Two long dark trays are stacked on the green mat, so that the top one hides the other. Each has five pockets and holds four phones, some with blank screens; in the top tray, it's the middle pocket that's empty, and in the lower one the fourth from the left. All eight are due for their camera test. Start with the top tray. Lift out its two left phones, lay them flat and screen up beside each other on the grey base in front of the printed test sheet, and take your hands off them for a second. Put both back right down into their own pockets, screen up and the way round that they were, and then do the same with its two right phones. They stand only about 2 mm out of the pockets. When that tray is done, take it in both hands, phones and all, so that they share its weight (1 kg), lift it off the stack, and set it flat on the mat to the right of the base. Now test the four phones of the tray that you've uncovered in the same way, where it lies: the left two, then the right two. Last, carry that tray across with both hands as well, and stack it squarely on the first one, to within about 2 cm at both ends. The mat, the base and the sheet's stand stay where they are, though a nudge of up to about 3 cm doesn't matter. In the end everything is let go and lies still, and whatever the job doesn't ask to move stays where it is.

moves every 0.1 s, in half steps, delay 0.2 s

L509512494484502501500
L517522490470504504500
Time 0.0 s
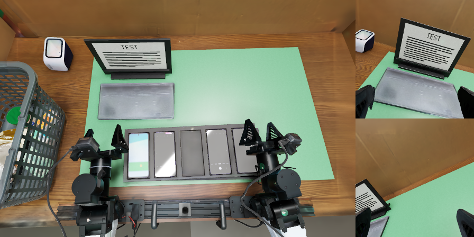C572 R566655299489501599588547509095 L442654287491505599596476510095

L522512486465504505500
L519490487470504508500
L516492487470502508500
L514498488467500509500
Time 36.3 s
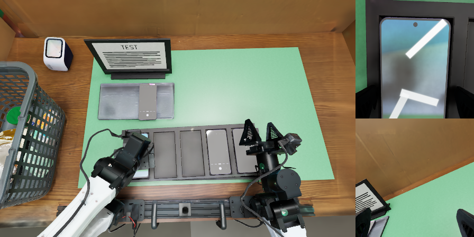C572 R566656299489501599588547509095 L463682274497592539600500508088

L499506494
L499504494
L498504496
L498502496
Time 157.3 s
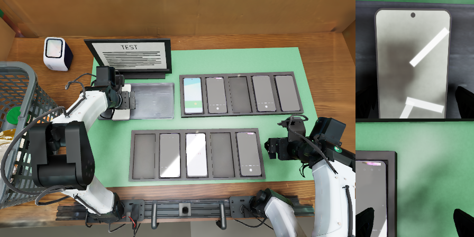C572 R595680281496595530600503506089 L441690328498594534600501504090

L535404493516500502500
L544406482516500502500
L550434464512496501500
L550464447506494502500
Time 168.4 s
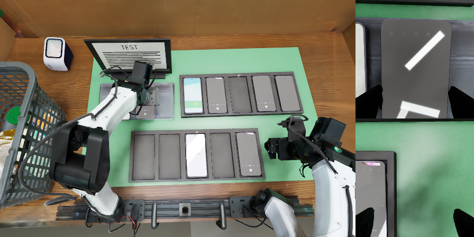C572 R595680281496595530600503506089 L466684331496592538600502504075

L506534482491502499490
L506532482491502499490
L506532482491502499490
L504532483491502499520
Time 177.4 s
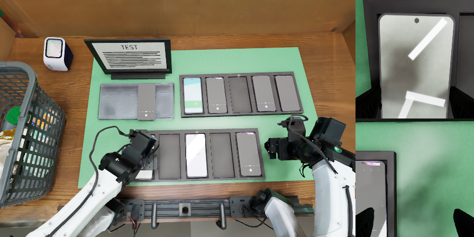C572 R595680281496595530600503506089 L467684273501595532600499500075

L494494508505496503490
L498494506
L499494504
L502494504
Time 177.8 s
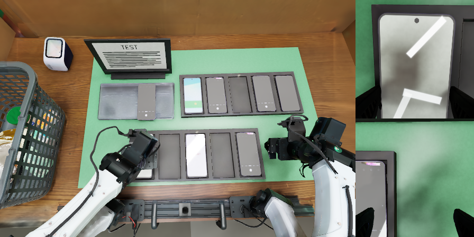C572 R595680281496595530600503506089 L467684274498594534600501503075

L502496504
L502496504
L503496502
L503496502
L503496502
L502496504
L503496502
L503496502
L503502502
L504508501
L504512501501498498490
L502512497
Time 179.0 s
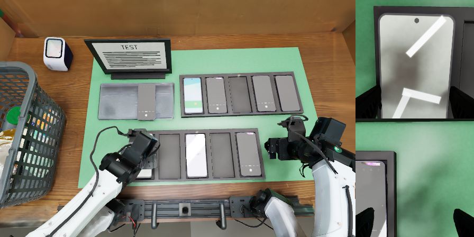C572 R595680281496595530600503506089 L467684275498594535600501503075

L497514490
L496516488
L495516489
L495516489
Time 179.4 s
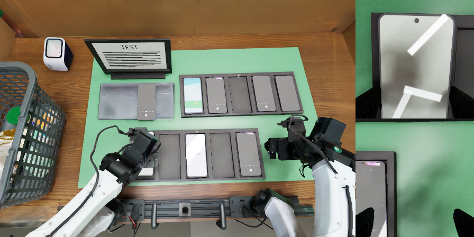C572 R595680281496595530600503506089 L468683276499593537600499504075

L494516488
L494514488
L496508492
L497504498
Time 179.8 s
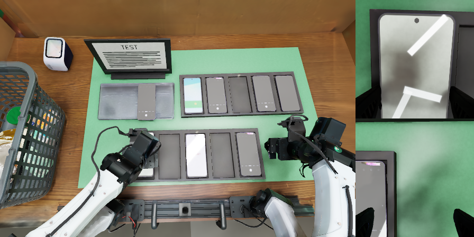C572 R595680281496595530600503506089 L468684275499593536600500504075

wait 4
L500502500
L500506500
L500508500
L500508500
L500506500
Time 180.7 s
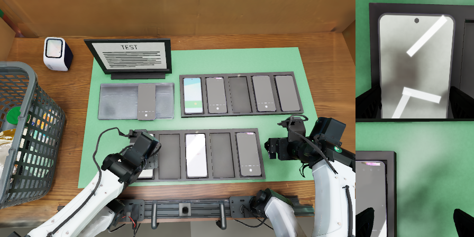C572 R595680281496595530600503506089 L467686274498594535600500504075

L498508499
L498508499
L498510499
L499506502500500500514
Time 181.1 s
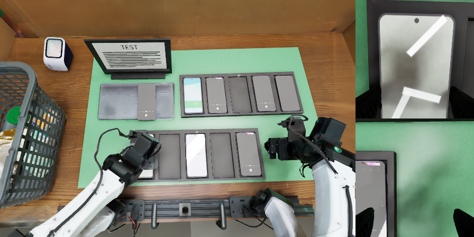C572 R595680281496595530600503506089 L467687274498594535600500504075

L499502502500500500514
L499500502499500502510
hold
hold
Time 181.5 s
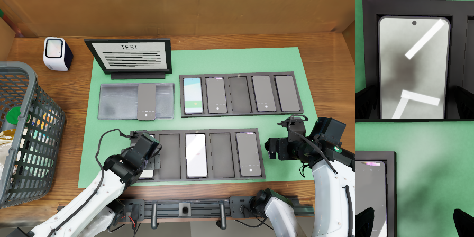C572 R595680281496595530600503506089 L467688274499593536600500504088

hold
hold
hold
hold
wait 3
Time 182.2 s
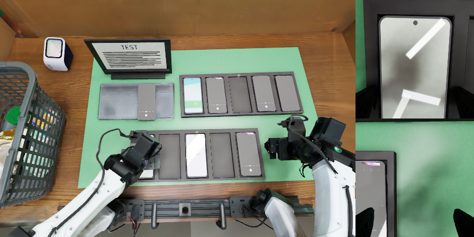C572 R595680281496595530600503506089 L467688274498594535600501504088

L504486505503500500500
L506474509504500498500
L507438532505500496500
L509408553508500496500
L512420580510502493500
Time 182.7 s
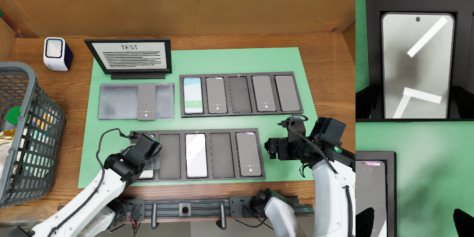C572 R595680281496595530600503506089 L467686274496594533600503504088

L511454589507504493500
L506486578501506496500
L509492580501508496506
L514488588502508494506
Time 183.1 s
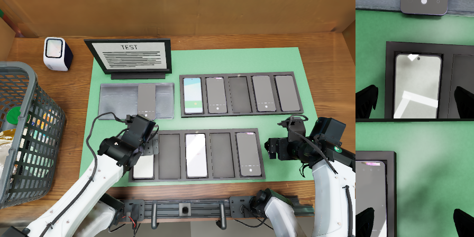C572 R595680281496595530600503506089 L466676285495593536600503507088

L514488588505506493500
L514490588505506493500
L512490587503506492500
L512490587503506492500
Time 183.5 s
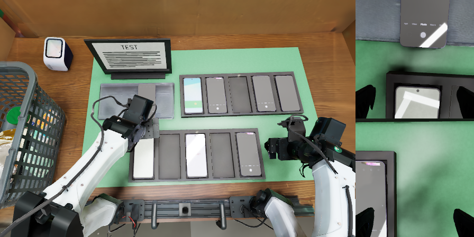C572 R595680281496595530600503506089 L465677299494594535600504507093

L512488590505506493500
L514488591505506493500
L512490587505504493500
L510500586503504492500
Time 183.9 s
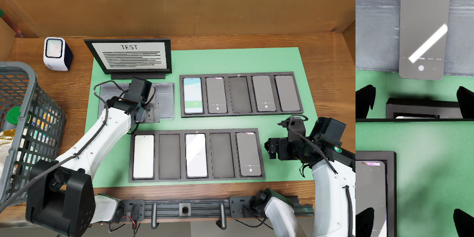C572 R595680281496595530600503506089 L465677313494594534600504506093

L508508582502504494500
L508512575502504494500
L511506547502504494500
L513514524502504494500
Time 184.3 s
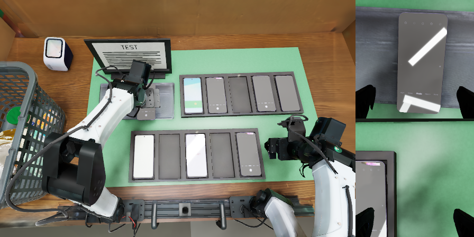C572 R595680281496595530600503506089 L465678327494594535600504506093

L515522513503504492500
L515530510503504492500
L510534500499502494500
L510538490496502495500
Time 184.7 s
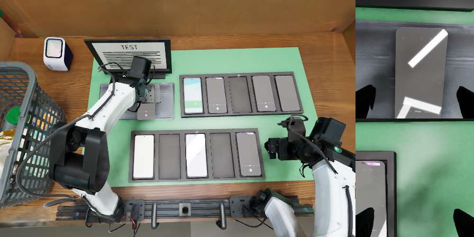C572 R595680281496595530600503506089 L465680332495593537600503506093

L508536489496502495500
L511534488496504495500
L511532488496504495500
L511532488495504497500
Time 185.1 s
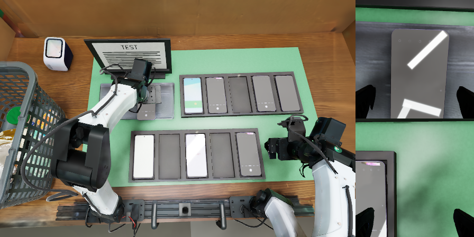C572 R595680281496595530600503506089 L465684333495593537600503506093

L513532489495504497500
L513526489496504495500
L511520488496504495500
L511516488496504495500
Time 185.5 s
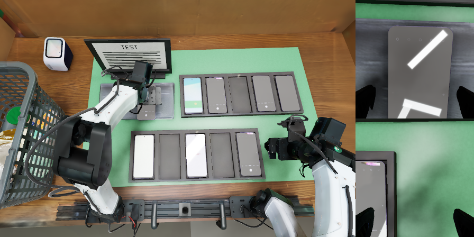C572 R595680281496595530600503506089 L465687333495593537600503505093

L513514489496502495500
L513514489496502495500
L513514489496502495500
L511512491
L509508494
L507502497
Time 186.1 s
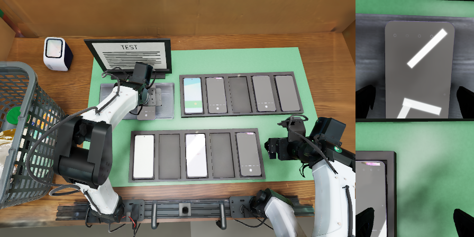C572 R595680281496595530600503506089 L466688332496593536600502505093

hold
hold
hold
L500500500500500500470
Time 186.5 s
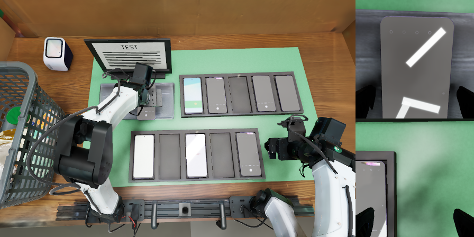C572 R595680281496595530600503506089 L466689331498594535600501504093

L500500500500500500470
L500500500500500500485
L497500500502500501489
L497500500502500501489
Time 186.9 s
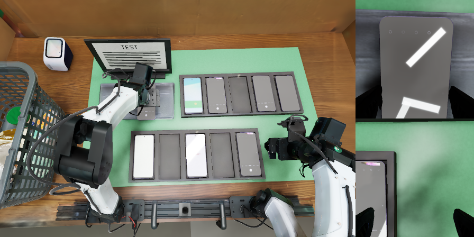C572 R595680281496595530600503506089 L466689331498594535600501504075

L498500499500500500489
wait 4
L502458494
L504418488
L516408467
L531402463511500498490
L540408467518500496490
L537432448514498498490
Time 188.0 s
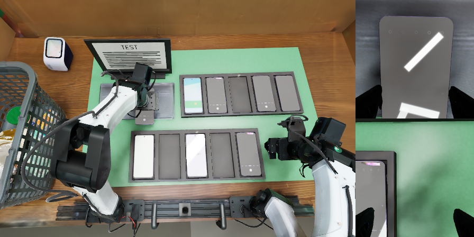C572 R595680281496595530600503506089 L467685325497596529600502504075

L531456439511496498490
L528466436509496501490
L528464439510494500490
L530460440513494499490
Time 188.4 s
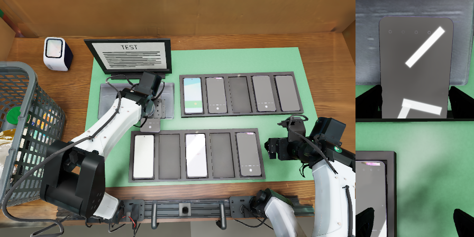C572 R595680281496595530600503506089 L473680314499595530600501501075

L527460441513494499490
L528462439512494501490
L527466438512492501490
L527468441512492501490
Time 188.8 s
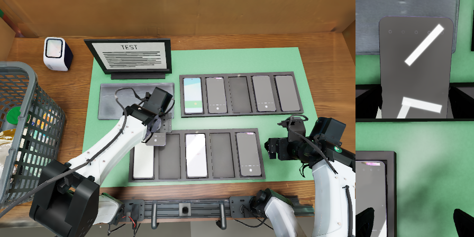C572 R595680281496595530600503506089 L479679302499595531600501500075

L526470440511490498490
L526470440511490498490
L524470441511490498490
L523480450511490498490
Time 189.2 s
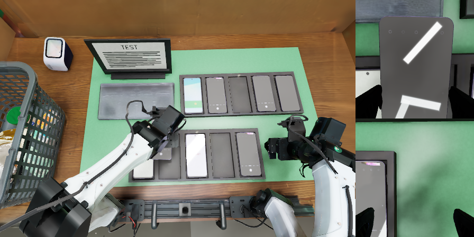C572 R595680281496595530600503506089 L485678289499595531600501499075

L518490464511490498490
L512496472511490498490
L511492481511490498490
L513486489512492496490
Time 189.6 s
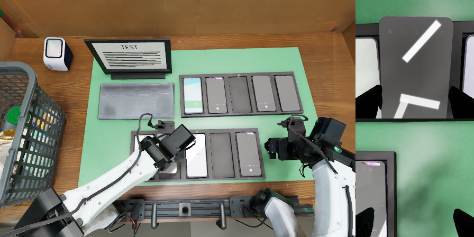C572 R595680281496595530600503506089 L489680278498595530600502500075

L511482498512494496490
L505486506512494496490
L504488512512496496490
L502492514511496498490
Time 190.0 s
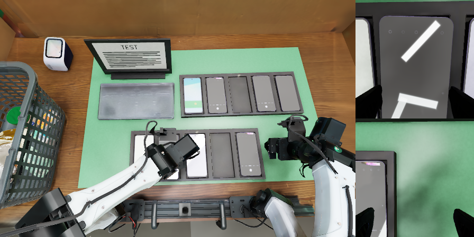C572 R595680281496595530600503506089 L491682274497595530600502501075

L501494513511498498490
L501496513510498500490
L500496510509498501490
L502490511509498501490
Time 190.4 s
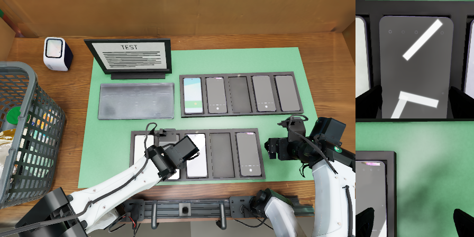C572 R595680281496595530600503506089 L491684274499595532600501503075

L502488511509498501490
L501488513509498501490
L501488513509498501490
L501488513509500501490
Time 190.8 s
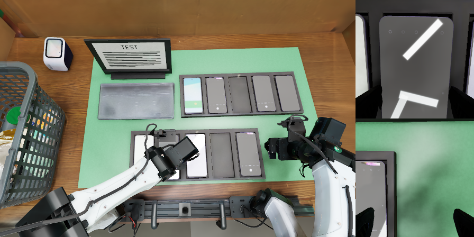C572 R595680281496595530600503506089 L491684274499595532600500503075

L502488511507500500490
L503488510
L505490506
L507490505
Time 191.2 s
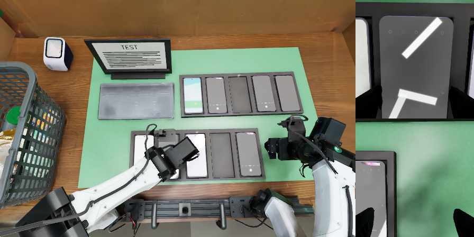C572 R595680281496595530600503506089 L490684274497594534600502503075

L507490505
L507490505
L507492505
L507492505
L505492503
L505492503
L503496502
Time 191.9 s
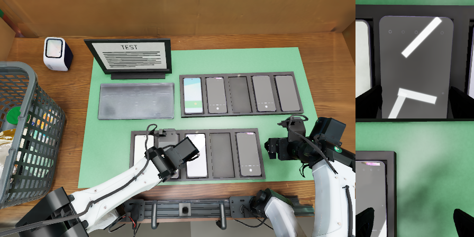C572 R595680281496595530600503506089 L490684275497594535600502503075

hold
hold
hold
L501506498
